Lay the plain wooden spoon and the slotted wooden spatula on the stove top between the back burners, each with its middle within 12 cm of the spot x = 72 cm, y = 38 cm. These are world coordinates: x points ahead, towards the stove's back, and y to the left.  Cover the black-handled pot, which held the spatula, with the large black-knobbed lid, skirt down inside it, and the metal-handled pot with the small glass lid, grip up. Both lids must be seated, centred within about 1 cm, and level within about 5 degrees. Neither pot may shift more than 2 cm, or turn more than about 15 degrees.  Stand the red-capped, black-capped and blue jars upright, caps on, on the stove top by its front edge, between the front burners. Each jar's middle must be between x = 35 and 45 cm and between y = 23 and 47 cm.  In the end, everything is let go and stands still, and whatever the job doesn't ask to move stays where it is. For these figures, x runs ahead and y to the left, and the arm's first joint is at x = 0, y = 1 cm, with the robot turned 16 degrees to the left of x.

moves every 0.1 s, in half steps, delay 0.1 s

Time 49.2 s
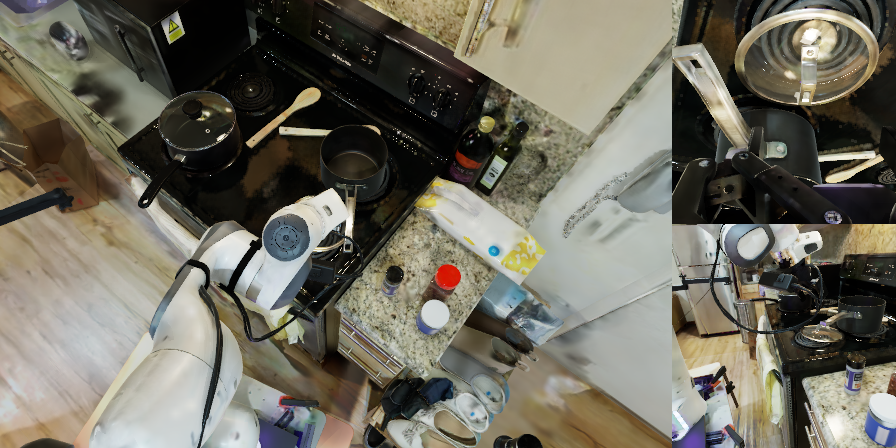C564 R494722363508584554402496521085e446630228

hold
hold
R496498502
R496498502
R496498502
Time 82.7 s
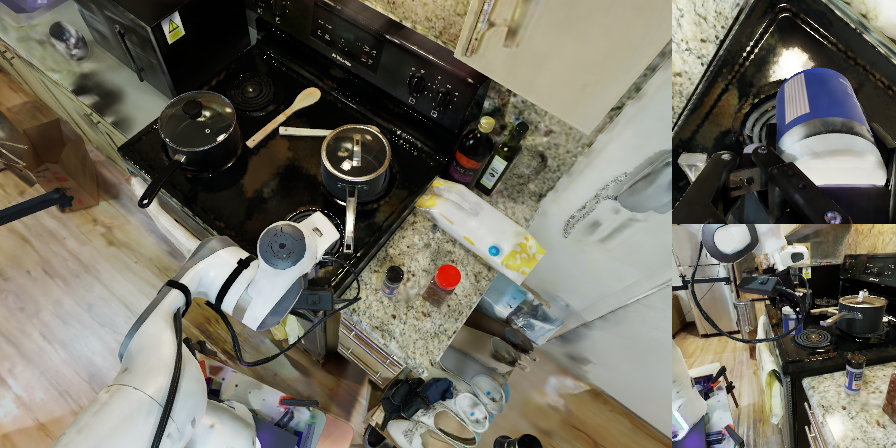C564 R485732342502595532400501504066e433633220

R346518599505476504490
R353522609502476504490
R363524622500476503490
R369524633500476503490
R375524645499476504490
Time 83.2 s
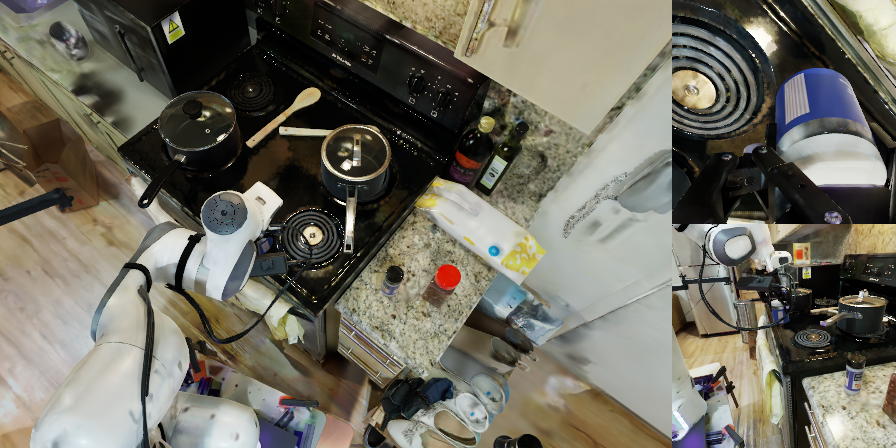C564 R457733359496594535401501486066e439630229

R379526652497476503490
R382528655497476503490
R383532658497476503490
R393540645499476504490
R403546633499476504490
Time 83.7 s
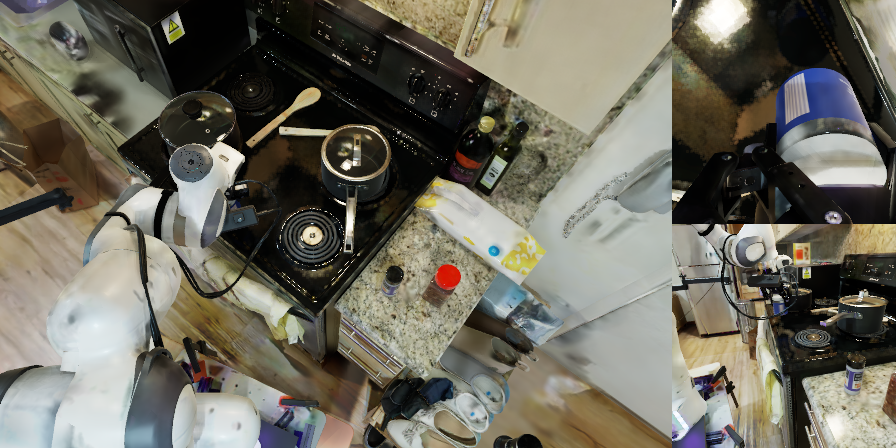C564 R435736383491594533404501470066e441626255

R430556603500484503490
R448564579502490501490
R470556550
R482544527
R490532515
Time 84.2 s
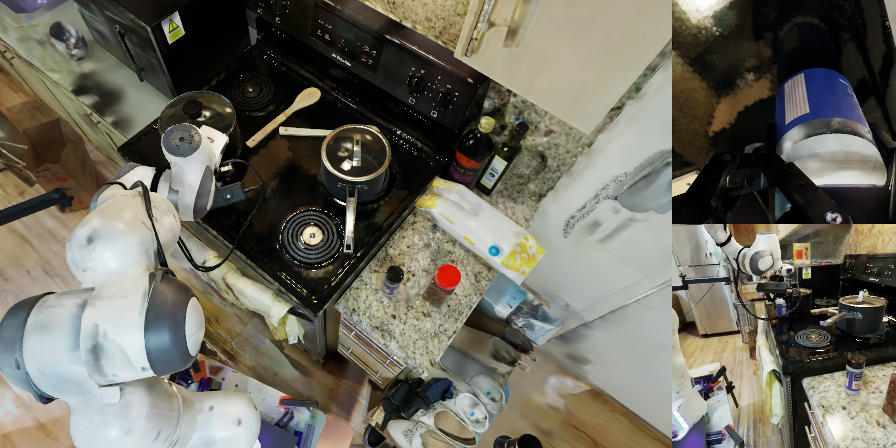C564 R424746398488594531407500463066e439629275

R493522508
R493512505
R492506503
R492502503
R490502502
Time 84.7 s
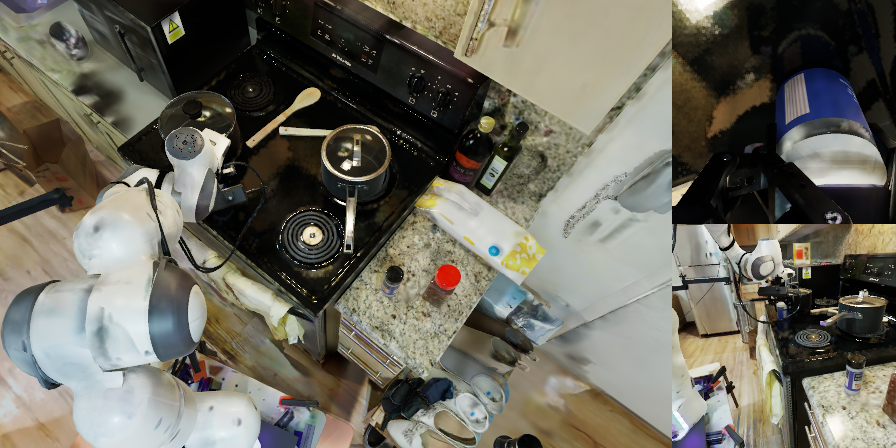C564 R424750399488594531407500463066e439630279

R492502503502498501522
R493502502502498501522
R493502502502498501522
R496504499499498502515
R498508496499498502506
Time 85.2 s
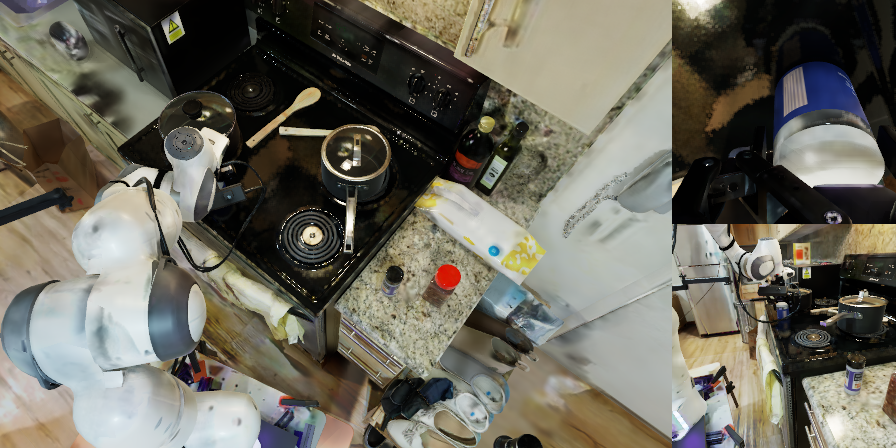C564 R423749400487594532407500463085e438630279

R501508496
R501506496
R501504496
R503502497
hold
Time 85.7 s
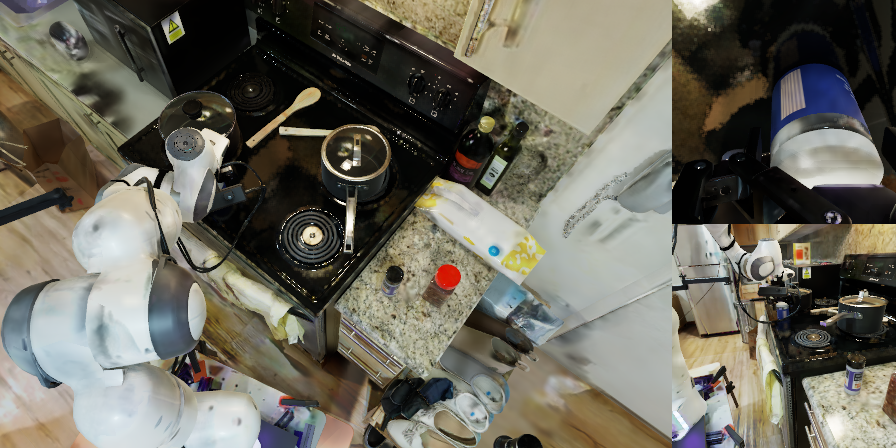C564 R422750400486594532408499462088e438630279

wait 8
R501472498
R500444497
R509394492
R520354483
R560342462494512498500
R596350440490524496500
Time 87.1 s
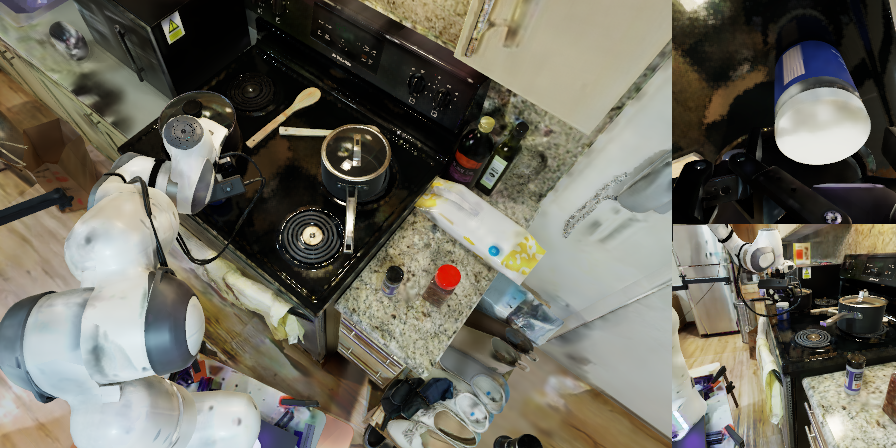C564 R423738401485593532408498462088e439629274

R635394421484536497500
R656436408483544498500
R667472401481546497500
R668494397481548497500
R665502394481546497500
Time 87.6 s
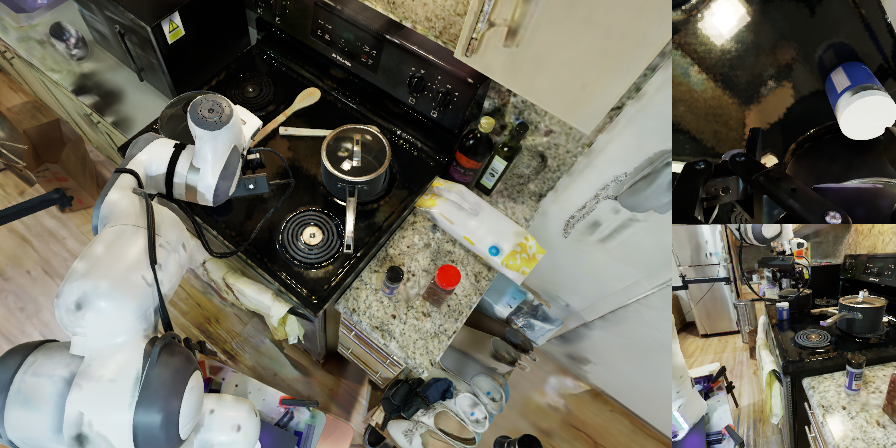C564 R448721390489595528402494481088e442626257

R662502394481546497500
R661498393481546497500
R660496395481548497500
R661496396481548497500
R660496397481548497500
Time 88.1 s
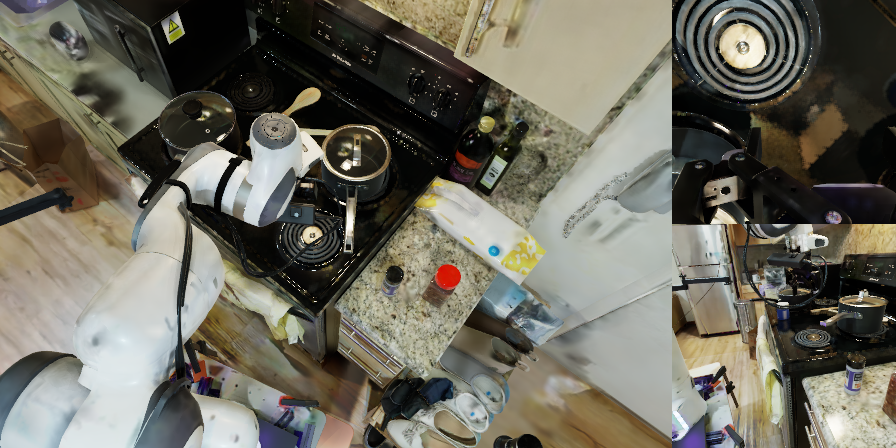C564 R478722373494598521401492509088e444626251

R661496399481546497500
R662494402480546496500
R665492404479546497500
R666492408479548497500
R671498412476550498500
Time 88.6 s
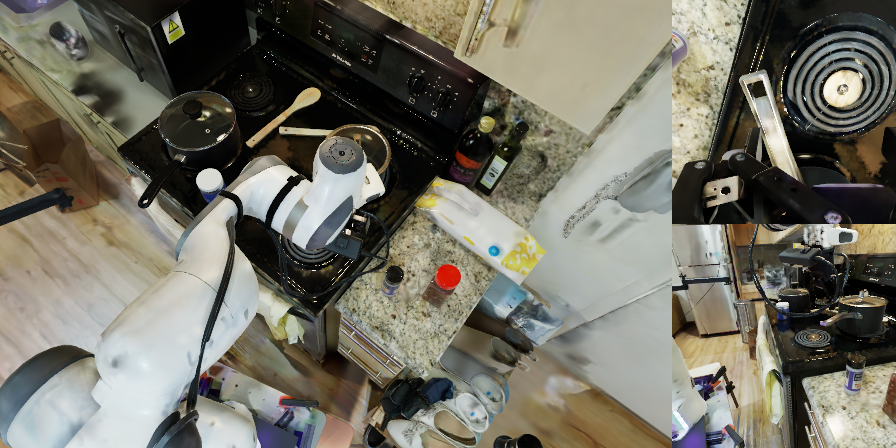C564 R507723356497599514407492535088e446626249

R672504414474550499500
R663518421474546499500
R652530428476542498500
R613542449479530497500
R578546467481520497500
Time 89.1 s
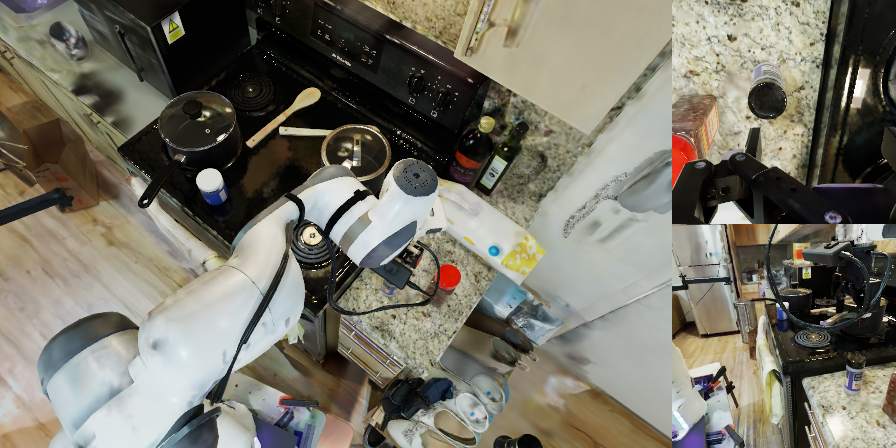C564 R535725341498600507419494558088e451627256

R546532484485512495500
R529516494490508496500
R524502497492506493500
R521494497494506495500
R520494496495506493500
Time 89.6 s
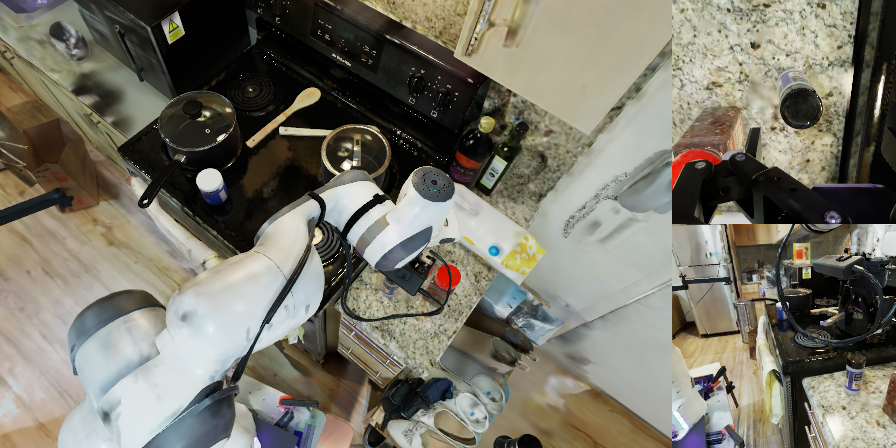C564 R540731338497600502421496562088e454627262

R520494496494506495500
R518496494494506495500
R512498495495504496500
R505502497
hold
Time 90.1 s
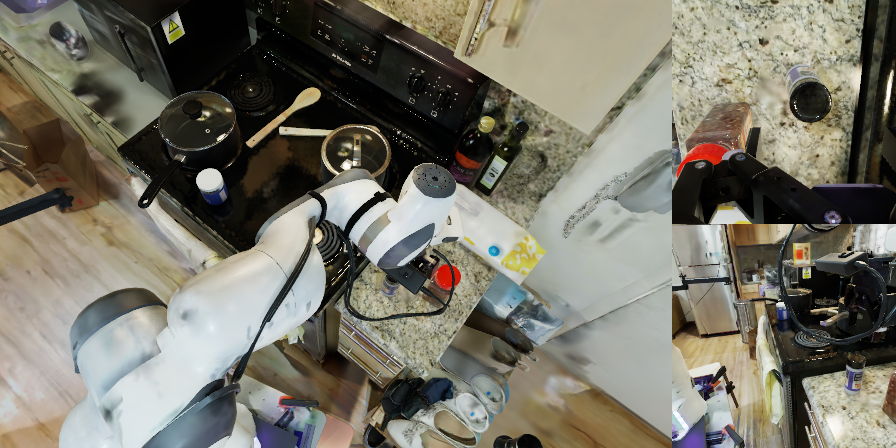C564 R542730338500600501423499564088e455628263

hold
hold
hold
hold
hold
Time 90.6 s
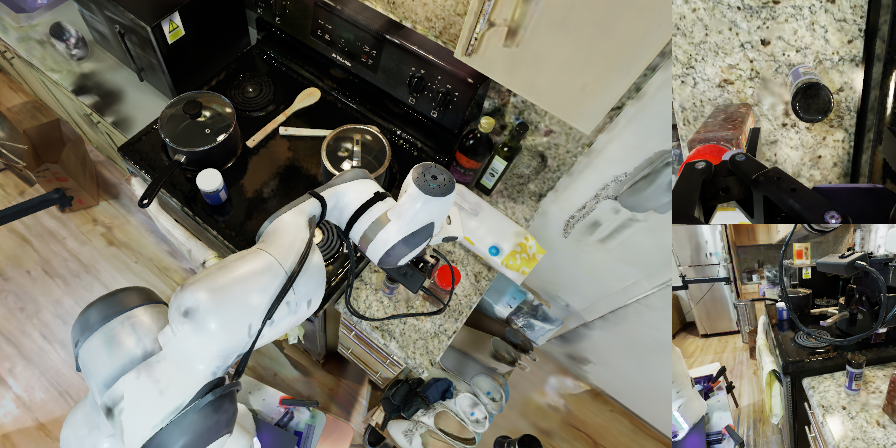C564 R542730338500600500423500564088e455628263

R497524497500500500493
R497548497500500500493
R494582498500500500491
R496608499
R494620500503500500495
R496620502
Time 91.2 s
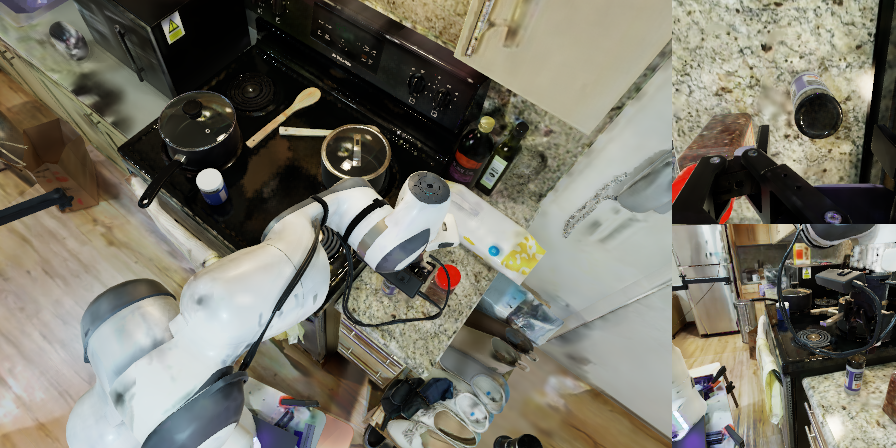C564 R542740337500600498423502564077e457629267

R496600505507500501500
R495578506507498501500
R496554507507498501500
R496538507509498502500
R496522507509498502500
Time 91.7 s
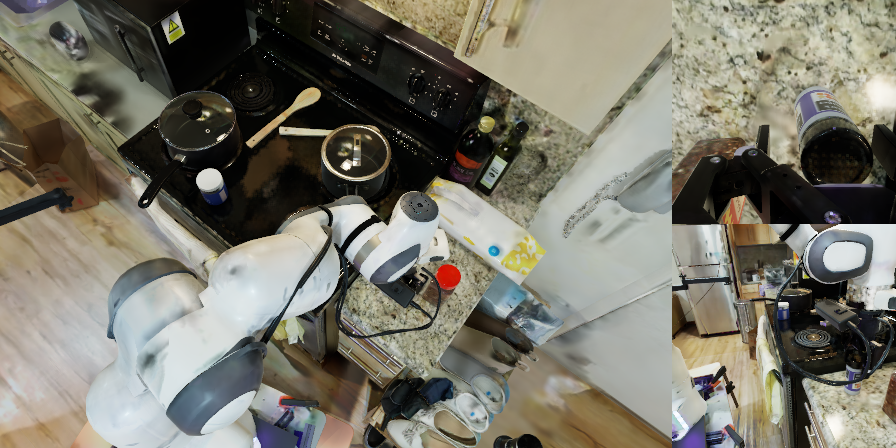C564 R542756337501600496424503565076e461631274

R496514505510498501500
R496508505510498501500
R495504506510498501500
R493504505509498502460
R493504505507498501460
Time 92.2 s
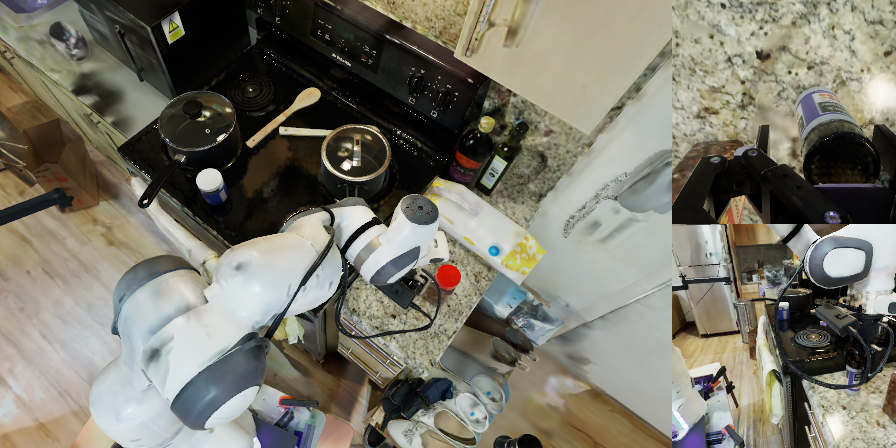C564 R542758337500600497424502565075e461631275

R493504502507498501460
R494502500504498501460
R496500499503500500460
R496498499500500500460
R496498499500500500460
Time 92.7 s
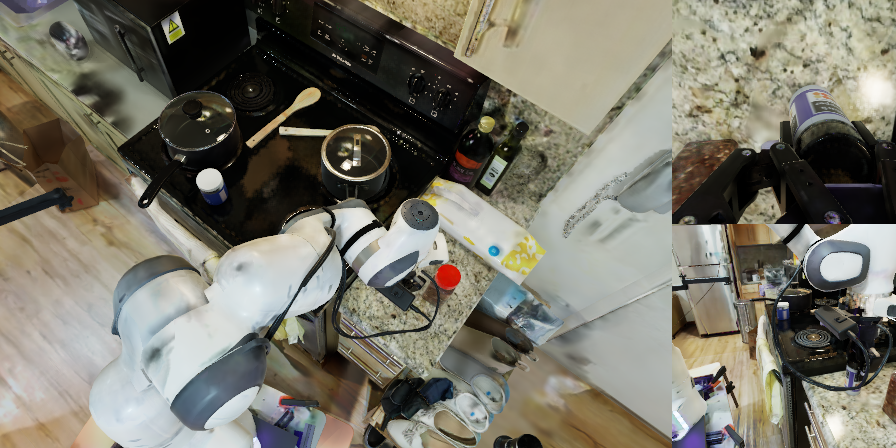C564 R542758338500600500423500564047e461631275

R496498499500500500460
R496498499
R496498499
hold
hold
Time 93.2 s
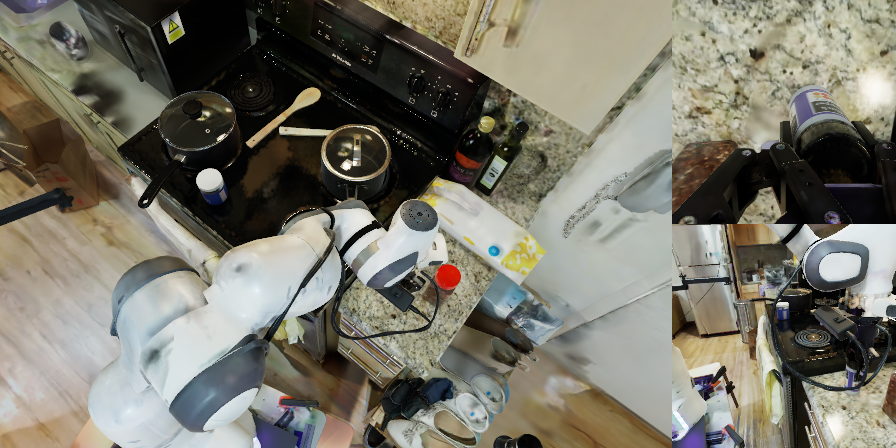C564 R542758337500600500423500564047e461631275

R500476500
R502454501
R502440501
R500434500
R500446497
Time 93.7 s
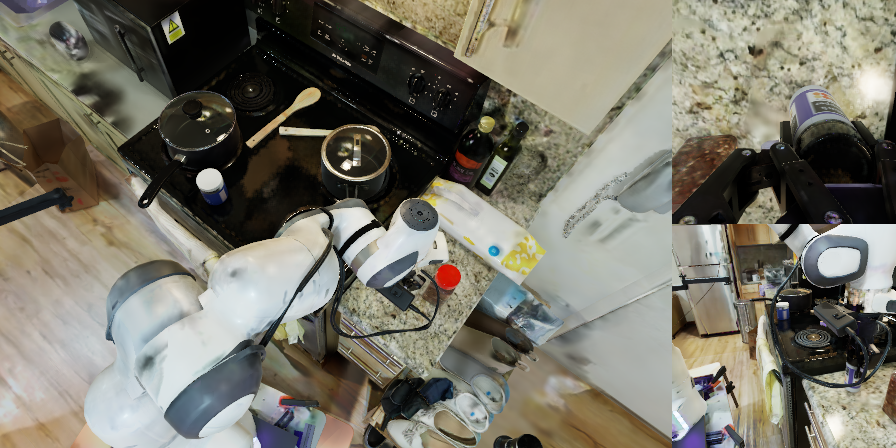C564 R541755338500600502423499564047e460631273

R502462494
R505476494494500500490
R507484492493502499490
R507488492492502501490
R507488492492502501490
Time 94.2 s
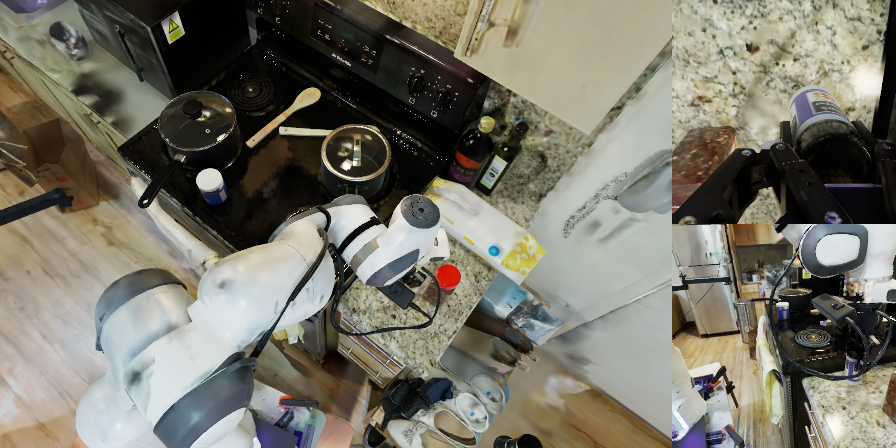C564 R541751338500600503423498564047e458629270

R507488495494502500490
R508488499
R507494501
R503498500
hold
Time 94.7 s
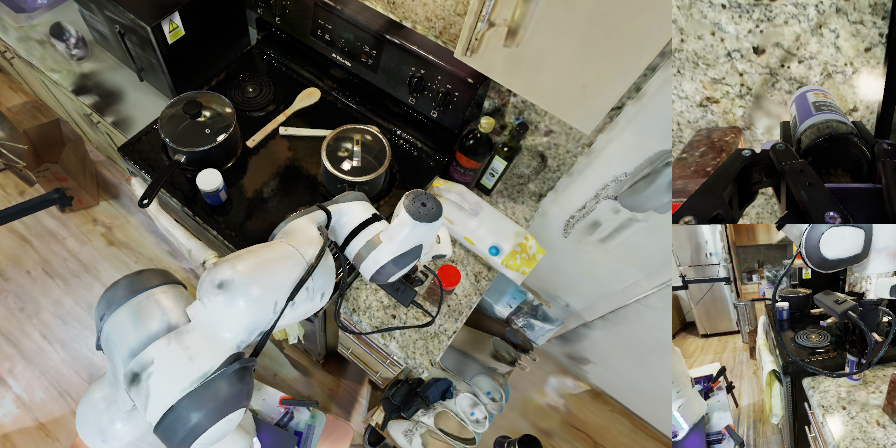C564 R542749337500600501423499564047e458629270

hold
hold
hold
hold
hold
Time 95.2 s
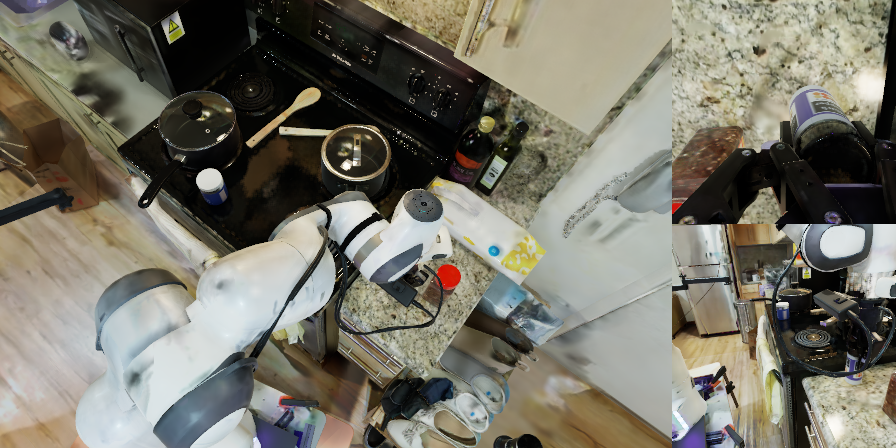C564 R542749337500600500423500564047e458629270

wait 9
R502472501
R502444501
R502394501
R498348499
R496314499
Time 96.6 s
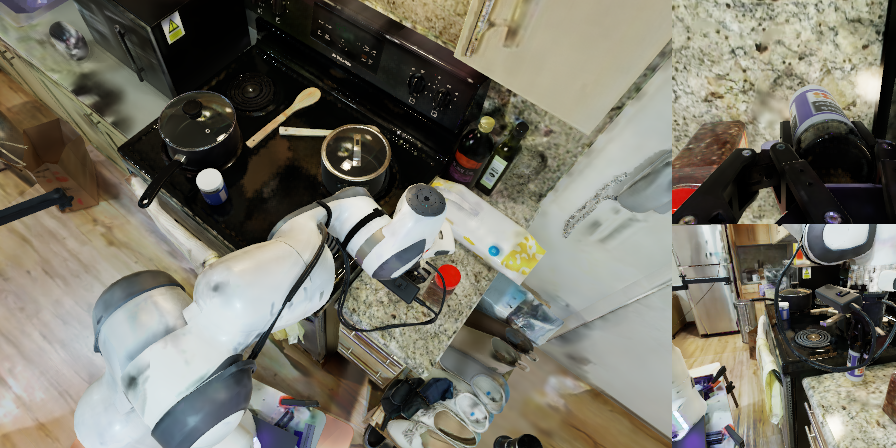C564 R542744338500600500423500564047e458629268

R493300496
R472304505
R454314513
R411364536498480499490
R377410557498460499490
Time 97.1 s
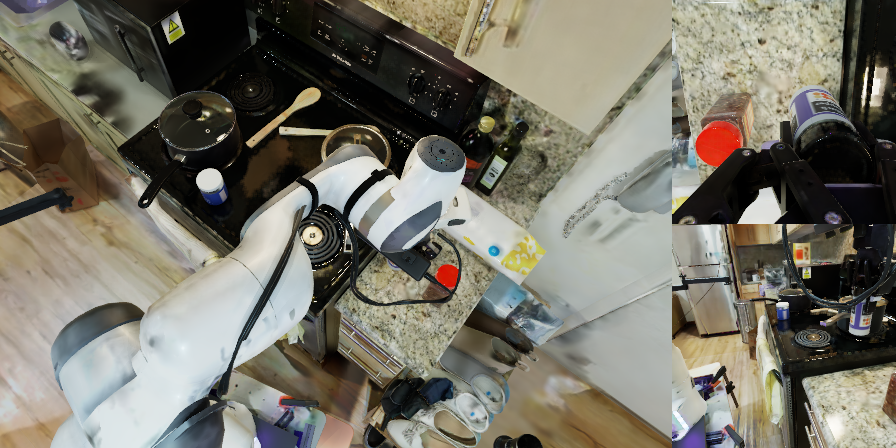C564 R539710339499600501423499564047e452627258

R351468569497450497490
R339506570496446499490
R338532566497446500490
R338542559498446499490
R343544560501446498490
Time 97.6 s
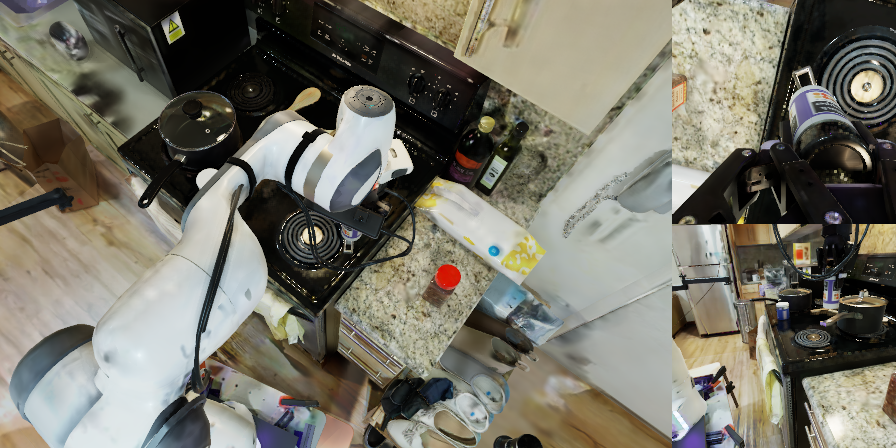C564 R512705353499600499409500541047e447626254

R344542564504446498490
R345542567507446498490
R344540571508448499490
R342540573509448502490
R341542574507448504490
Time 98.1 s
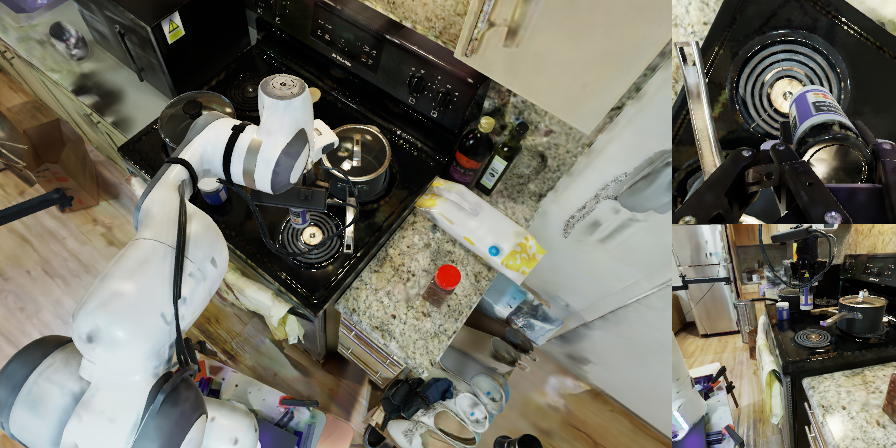C564 R482714365501600497401501510047e444626255

R341546580506448505490
R343550584506448505490
R352562583503446505490
R361570581503444505490
R389578571503458505490
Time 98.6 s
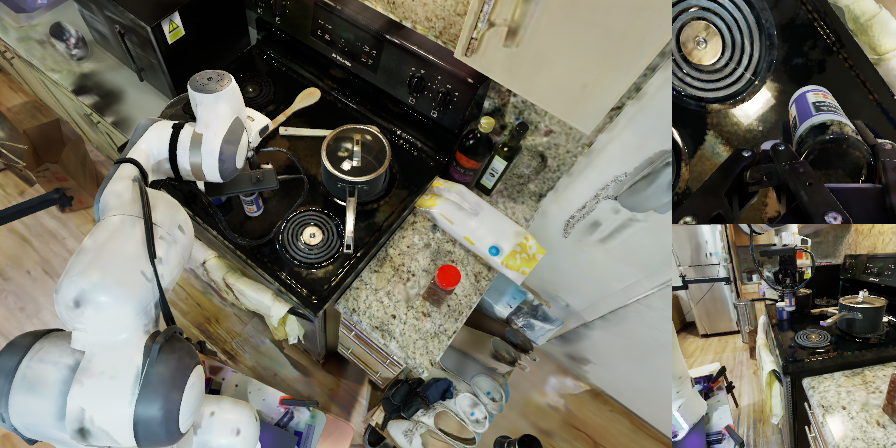C564 R453722377502600498402502479047e442626262

R414582563505472507490
R444584547503486508490
R463582537503492508490
R478564526502494507490
R484548518503496505490
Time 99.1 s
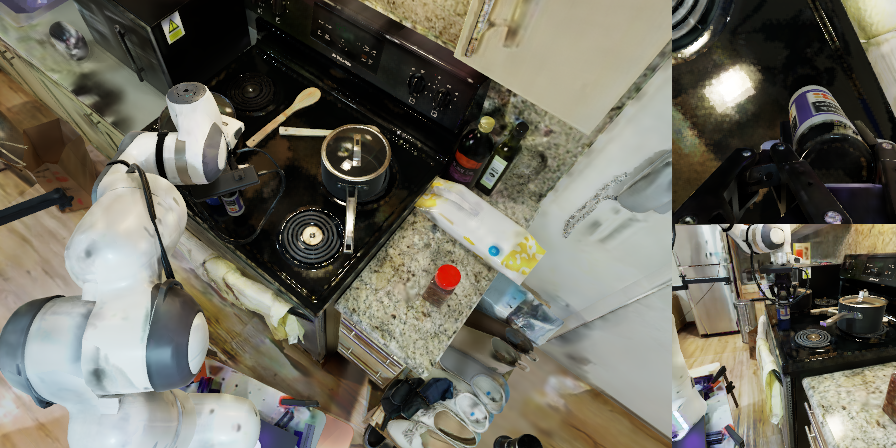C564 R440738384502600498406502466047e441628273

R487534512505496507490
R488526511506496505490
R488516508506496505490
R489510506505496507490
R489504506505496507490
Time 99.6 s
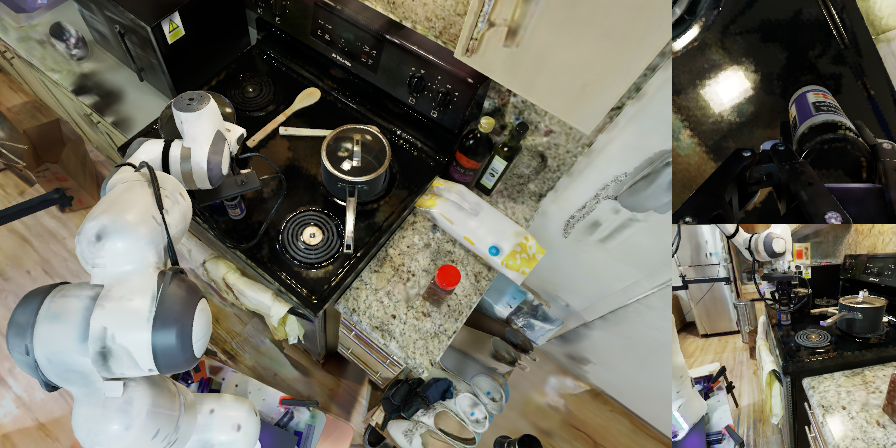C564 R440744386502600498406501465047e441629277

R489502506505496507490
R489502506505496507525
R489502506505496507525
R490502505503498505525
R494502500503498503518
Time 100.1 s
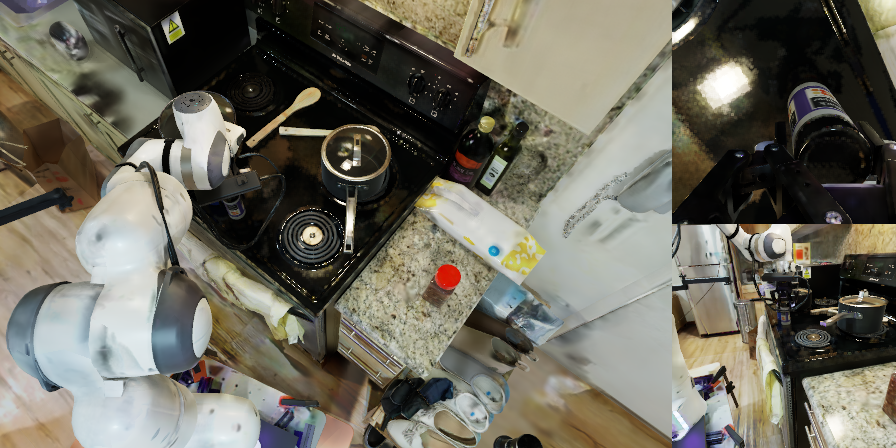C564 R439744387501600499407500464058e441629277

R498504496502500501509
R501504496
R502502494
R503498497
R501498498
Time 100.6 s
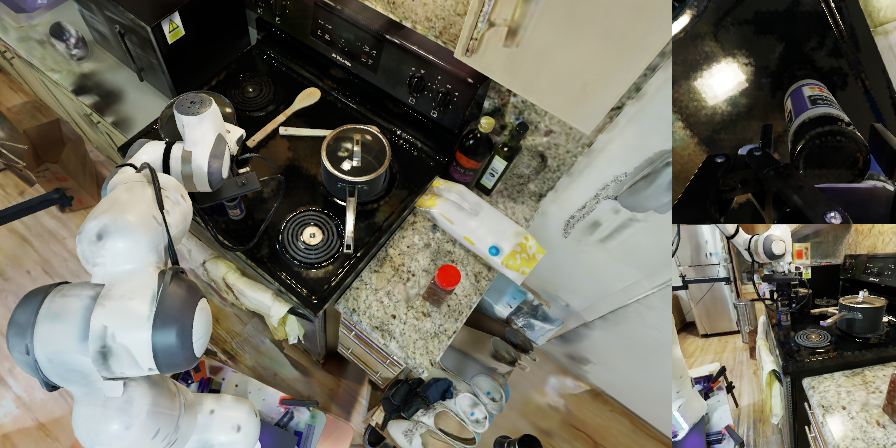C564 R438745387499600500407500464072e441629277

hold
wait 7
R501472498
R500444500
R511396494
R522358487
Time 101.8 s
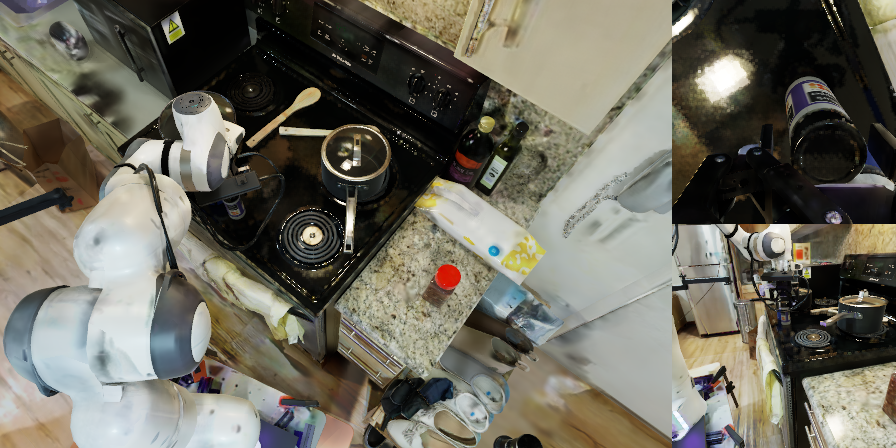C564 R439741387500600502407500464072e441629274

R559350472494512500500
R593360459494522500500
R629406445494534500500
R653446436494540500500
R662480431493544502505
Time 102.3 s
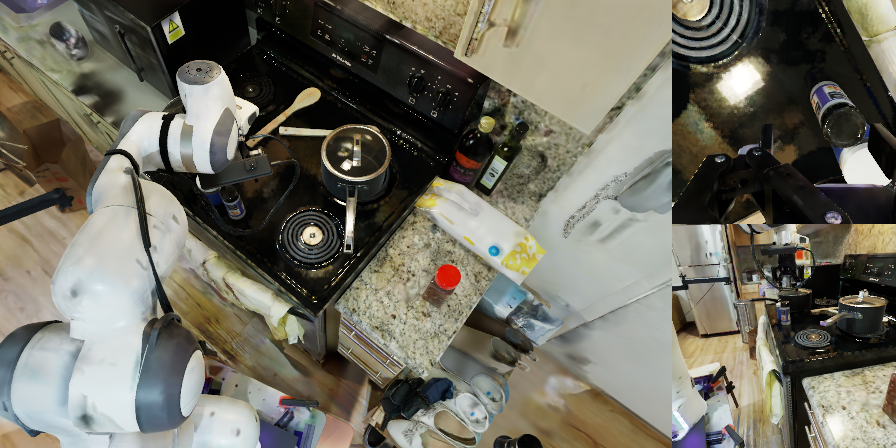C564 R452718382500600503404501474072e442626263

R665502425493546502505
R662510423494546500505
R660510422493546499500
R660506424494546498500
R662504426494544498500
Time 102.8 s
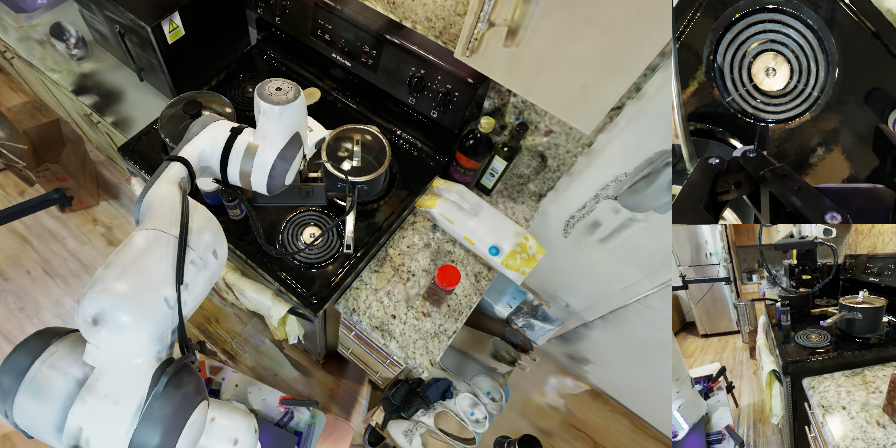C564 R484717370498600502400498500078e445626257

R666504427495544496500
R668506428494544495500
R671506431494546495505
R675508437494546495505
R680508444492546493500
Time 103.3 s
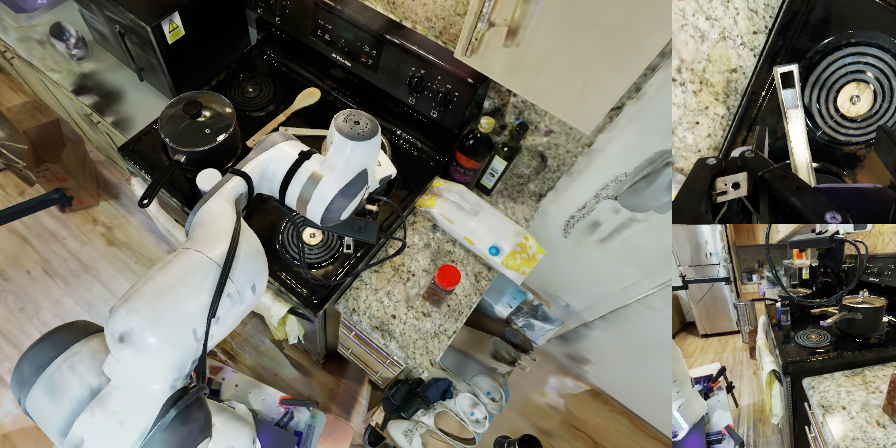C564 R512718355497600503404496527081e448626256

R686510449491546495500
R688512451491546495500
R689514452490546496500
R687514455491544498500
R684512458493544499500
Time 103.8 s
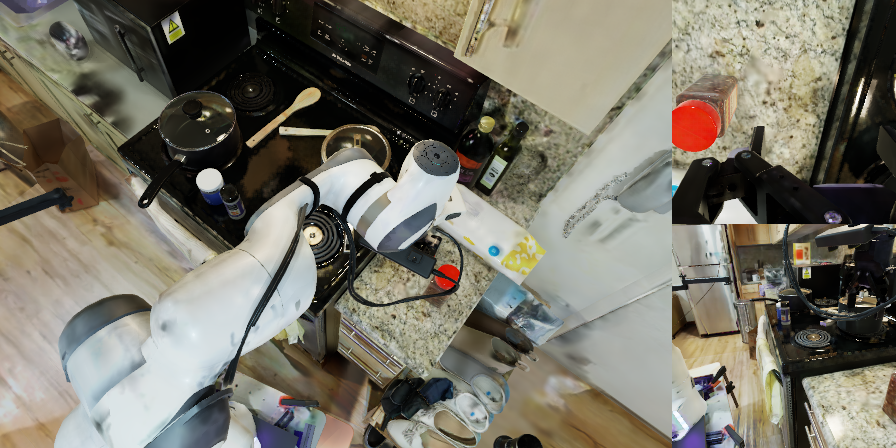C564 R543719341500600503414498552083e454627262

R661512467493538499505
R637510473492534501505
R597508486490524502500
R565506498492516503500
R537502506492510503500
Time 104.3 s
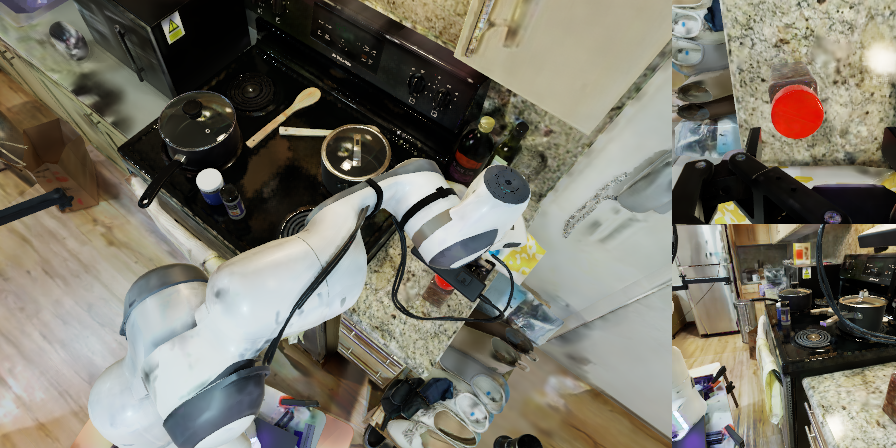C564 R568720333502600504427499568088e463631271

R520500507492506503500
R513498506492504503500
R509498505493504505500
R507500504493504505500
R509500502493504505500
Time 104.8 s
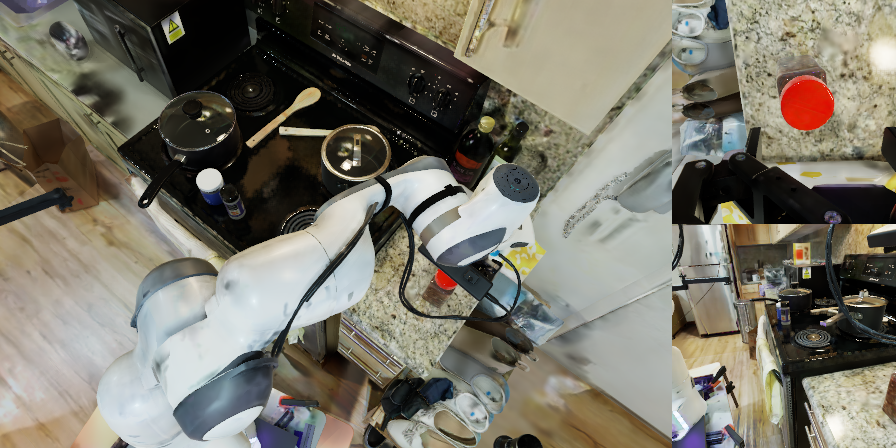C564 R570720333501600503428499569088e466632274

R510502504493504502500
R510500506
R506500505
R503498503
R499496502
